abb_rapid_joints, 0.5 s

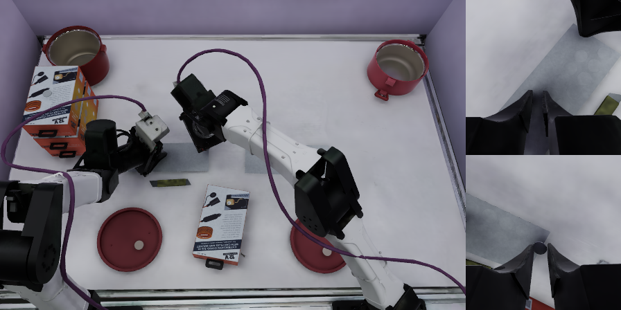R joints 43 144 130 -51 7 15, 409 73 31, 37 21 -91, 46 -89 -2, 18. L joints -5 102 41 24 36 28, 393 183 22, 58 -64 -51, -76 -65 -5, 16. Camera -2 28 854, 42 -3 -91, -3 -100 2
T_ROB_R: MoveAbsJ [43.5,143.8,130.2,-51.3,6.7,14.7], vmax, fine, tool0;
T_ROB_R: g_MoveTo 18.0;
T_ROB_L: MoveAbsJ [-5.4,102.5,40.9,23.9,35.8,28.1], vmax, fine, tool0;
T_ROB_L: g_MoveTo 16.0;

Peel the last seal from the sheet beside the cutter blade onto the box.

T_ROB_R: MoveAbsJ [43.5,142.3,130.7,-51.8,6.7,14.7], vmax, fine, tool0;
T_ROB_R: g_MoveTo 11.3;
T_ROB_L: MoveAbsJ [-5.8,102.8,40.5,21.7,35.6,27.5], vmax, fine, tool0;
T_ROB_L: g_MoveTo 14.7;
